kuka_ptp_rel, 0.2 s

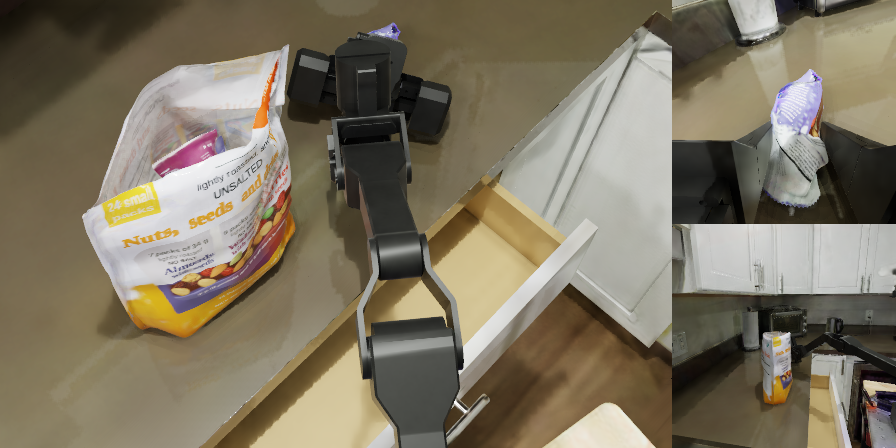R joints -29 166 130 9 9 17, 617 -371 26, 69 -56 -46, -69 -70 -19, 41. Camera 60 66 988, 37 -26 -89, -57 -82 0

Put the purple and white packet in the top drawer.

PTP_REL {A1 0.01, A2 -5.33, A3 -7.34, A4 2.06, A5 0.01, A6 0.00}
GRIP(35.1)
